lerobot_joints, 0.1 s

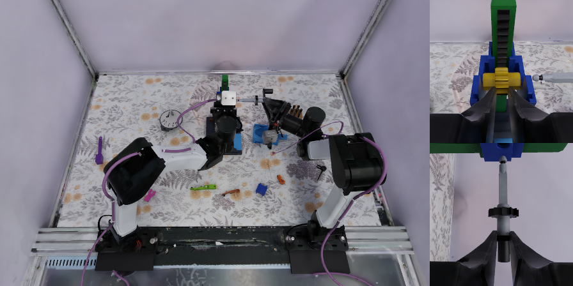R joints 4 101 38 63 -54 -91, 425 -158 192, 52 85 -1, 0 1 100, 16. L joints -53 109 64 42 -51 -4, 407 -14 207, 100 -3 -1, -3 -100 2, 15. Camera -192 20 958, 51 0 -86, -1 -100 0
{"right_j1.pos": 4.1, "right_j2.pos": 101.0, "right_j3.pos": 37.5, "right_j4.pos": 62.5, "right_j5.pos": -54.4, "right_j6.pos": -90.9, "right_grip.pos": 18, "left_j1.pos": -52.9, "left_j2.pos": 108.9, "left_j3.pos": 64.1, "left_j4.pos": 42.0, "left_j5.pos": -51.5, "left_j6.pos": -3.7, "left_grip.pos": 17}

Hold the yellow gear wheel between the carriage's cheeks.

{"right_j1.pos": 4.1, "right_j2.pos": 101.0, "right_j3.pos": 37.5, "right_j4.pos": 62.5, "right_j5.pos": -54.4, "right_j6.pos": -90.9, "right_grip.pos": 0, "left_j1.pos": -52.9, "left_j2.pos": 108.6, "left_j3.pos": 63.2, "left_j4.pos": 41.4, "left_j5.pos": -51.0, "left_j6.pos": -3.8, "left_grip.pos": 0}
